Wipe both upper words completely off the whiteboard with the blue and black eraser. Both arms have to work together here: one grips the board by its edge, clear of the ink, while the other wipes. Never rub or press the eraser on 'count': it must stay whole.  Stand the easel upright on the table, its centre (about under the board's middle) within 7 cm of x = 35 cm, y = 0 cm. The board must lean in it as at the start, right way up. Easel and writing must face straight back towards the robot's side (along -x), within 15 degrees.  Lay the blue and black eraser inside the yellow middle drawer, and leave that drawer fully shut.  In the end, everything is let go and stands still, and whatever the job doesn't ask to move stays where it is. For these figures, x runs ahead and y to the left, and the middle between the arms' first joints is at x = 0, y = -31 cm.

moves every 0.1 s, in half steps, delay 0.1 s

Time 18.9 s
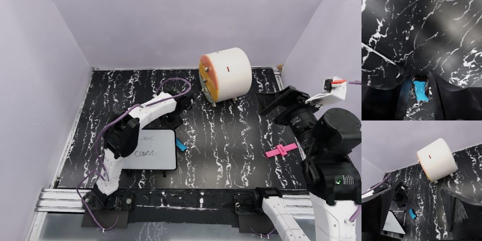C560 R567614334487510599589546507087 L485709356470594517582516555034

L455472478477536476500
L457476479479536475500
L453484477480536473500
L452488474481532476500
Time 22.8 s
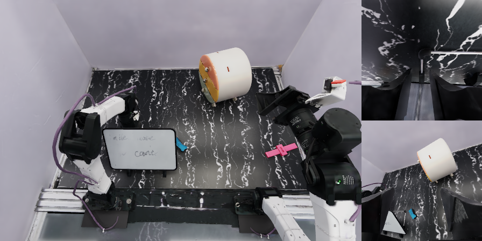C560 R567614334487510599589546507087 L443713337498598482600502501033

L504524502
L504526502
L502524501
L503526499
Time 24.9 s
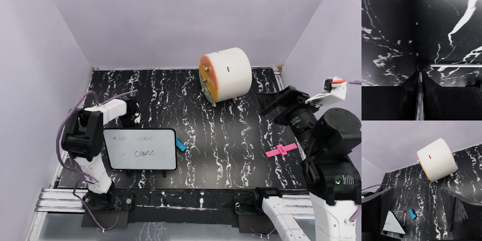C560 R567614334487510599589546507087 L443719337499598482600502501004

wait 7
L496492503
L494486506
L480486521
L469484533
L450484550
L439486558499498502496
L435488558
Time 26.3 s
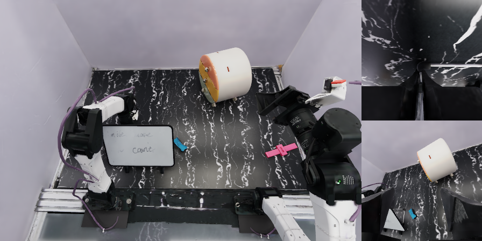C560 R567614334487510599589546507087 L439718342499599483600501501004

L433488557
L434486555
L433486557
L431486556497502501496
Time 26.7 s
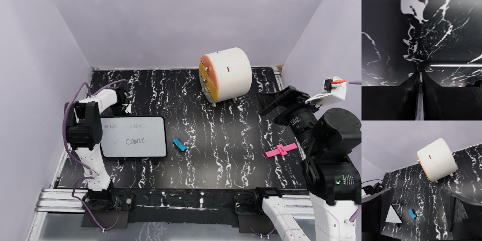C560 R567614334487510599589546507087 L430718352500599483600501503004

L432486554
L430486553
L431486552
L432486550
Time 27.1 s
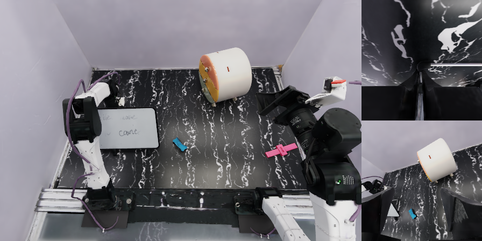C560 R567614334487510599589546507087 L421718362500599484600500504004

L431488549495502502496
L436490543494500503496
L440492536494500503496
L452494522494500503496
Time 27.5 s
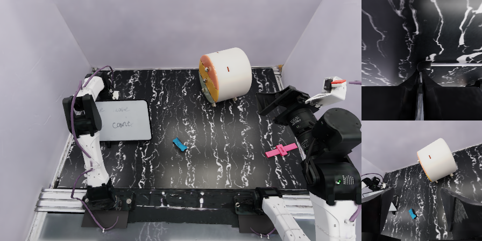C560 R567614334487510599589546507087 L412718372501599484600500504004

L461498513494502503496
L474498502
L481498497
L483498493496500503522
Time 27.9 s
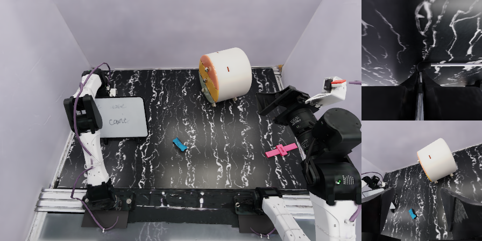C560 R567614334487510599589546507087 L408718375501599483600500504004

L483498493496500503522
L485498494496500503519
L485498494
L488498496
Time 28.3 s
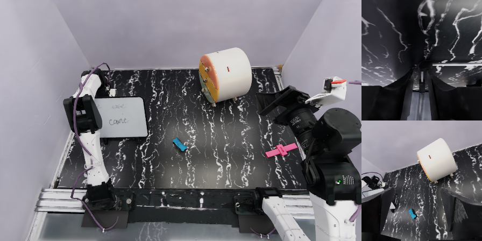C560 R567614334487510599589546507087 L408718375500598482600500504025

L493498501
L496498503
L500488504
L501478503
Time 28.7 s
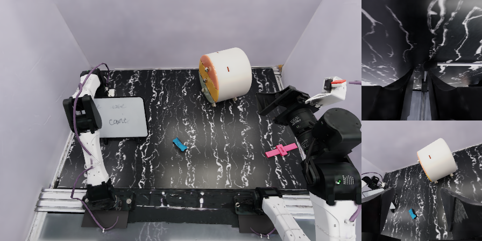C560 R567614334487510599589546507087 L406718375499598481600501504025

L506464510
L510454515
L537458520504496502500
L564466516504492502500
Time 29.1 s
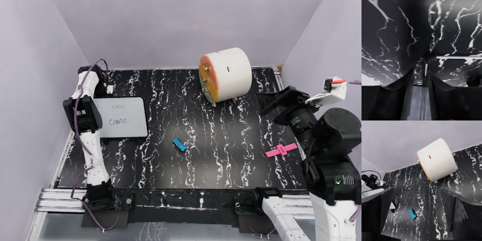C560 R567614334487510599589546507087 L405713378499599484600502504025

L591478512503488504500
L606478523507486504500
L607478530512482504500
L603484528513480505500
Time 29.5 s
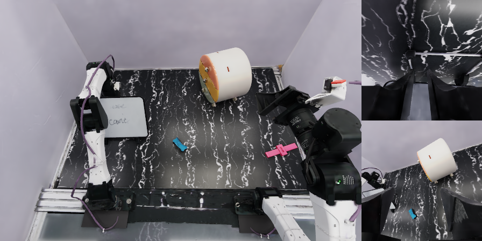C560 R567614334487510599589546507087 L417710380497599485600504505025

L599492526513476505500
L599498523512476507500
L576498523513480505500
L575502525515480506528
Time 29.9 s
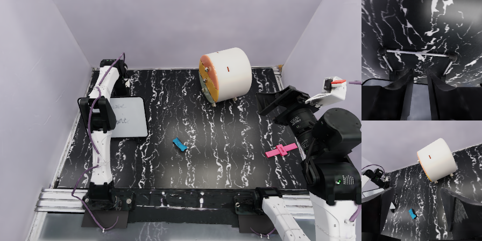C560 R567614334487510599589546507087 L431708383495599489599506511025

L578506524517478507528
L590508528519476508520
L573506525517480507500
L582508521517482507500
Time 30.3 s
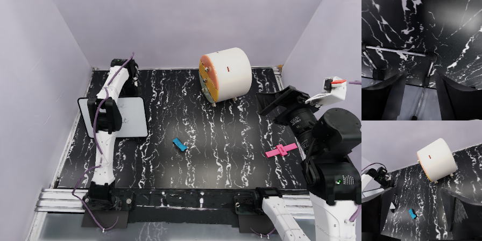C560 R567614334487510599589546507087 L441708384492599492598509517052

L584508520520480509500
L594508519522476510500
L572508518521478507500
L579506509521478507500
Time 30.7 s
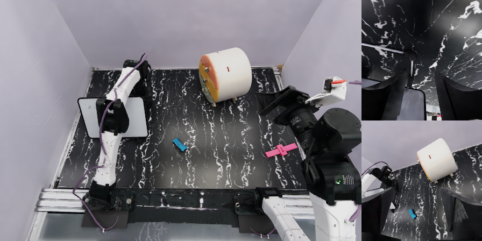C560 R567614334487510599589546507087 L453709384488599497597513523052

L580506504521476507500
L588502497525474509500
L570494501524478506500
L575486491527478505500
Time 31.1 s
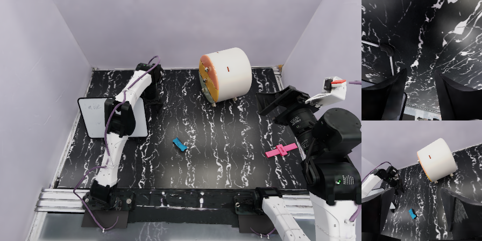C560 R567614334487510599589546507087 L464712382483599500594516529052

L574472485529476504500
L579462479534472505500
L563456493533476502500
L564454482536476501500
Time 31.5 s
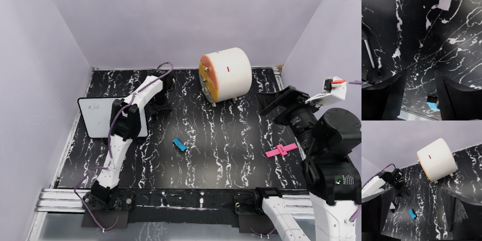C560 R567614334487510599589546507087 L474714377477597503591520536052

L559458470536476501500
L561460453537472504500
L551458473534476500500
L553458469536478497500
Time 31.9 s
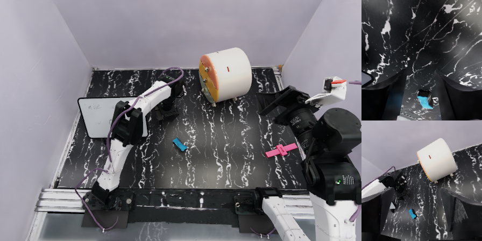C560 R567614334487510599589546507087 L482712369472596509587521544052

L544462460536476497500
L537464443534472500500
L531462462533476497500
L539464457534478496500
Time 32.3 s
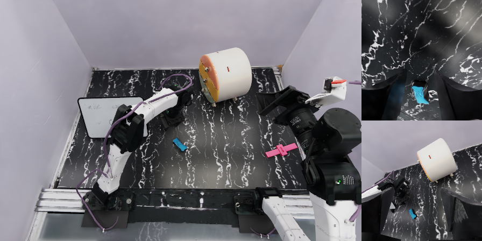C560 R567614334487510599589546507087 L488710360468594516584520551052

L532470449534478496500
L527474442534476496500
L525472454532480495500
L526472464532482492500
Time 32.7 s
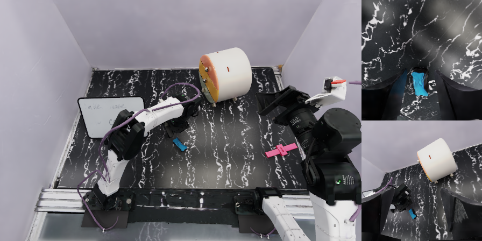C560 R567614334487510599589546507087 L492709350465591522580516558052

L520476475530482491500
L515482476526482494500
L512482482524484493500
L513480484522488493500
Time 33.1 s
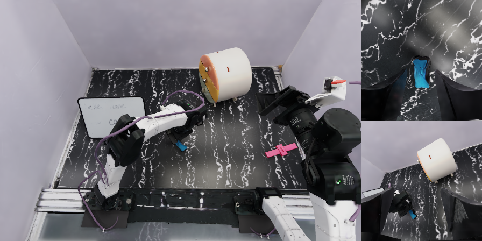C560 R567614334487510599589546507087 L495708344464589527577512563052

L509480484520490493500
L506478492517492493500
L505478491517492493500
L506478492517492493500
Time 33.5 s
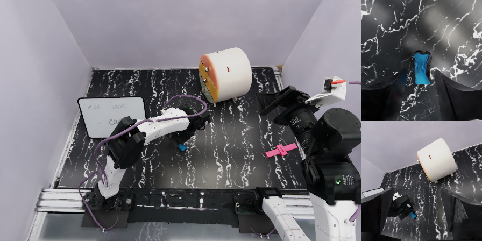C560 R567614334487510599589546507087 L497708341464588529575509565052

L508480486517494493500
L505480487516494495500
L502480492514494494500
L500480500514494494500
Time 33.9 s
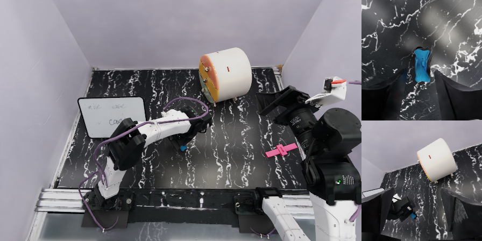C560 R567614334487510599589546507087 L498708339463588531574508567052

L497480501512496495500
L497480501512496495500
L497480501512498495500
L501480503510498494500
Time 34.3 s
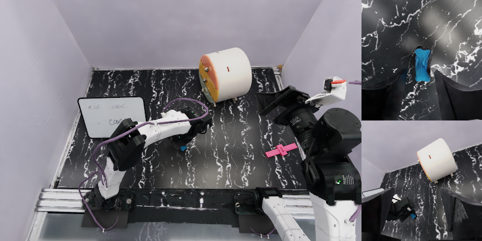C560 R567614334487510599589546507087 L497708339463587532573506568052

L504486502507500495500
L505496503
L502506501
L500508500
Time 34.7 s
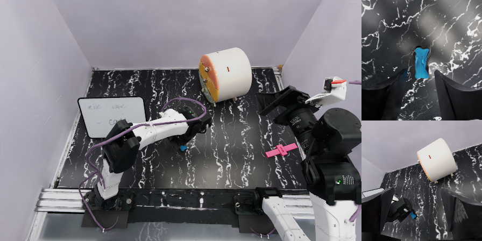C560 R567614334487510599589546507087 L498705339465587535573501568052

L500506500
L500506500
L498504499
L498504499
L498504499
L498504499
L498504499
L498504499
L498504499
L498504499
L499504497
L499504497
L499504497
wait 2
L498510499
L498516499499498502500
L501528498
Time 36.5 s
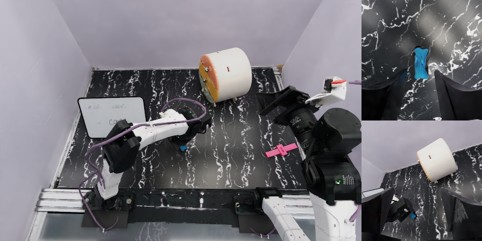C560 R567614334487510599589546507087 L498705339465587535573501568052

L503536499
L504534502
L505528503
L509522505
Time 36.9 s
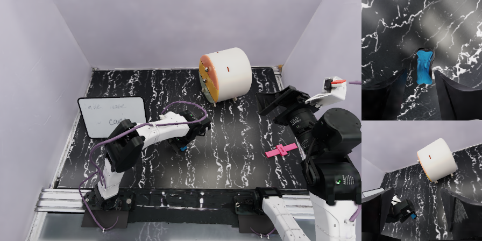C560 R567614334487510599589546507087 L496710338463587534573504568052

L509520505503498495500
L507518504
L507520504
L507520504
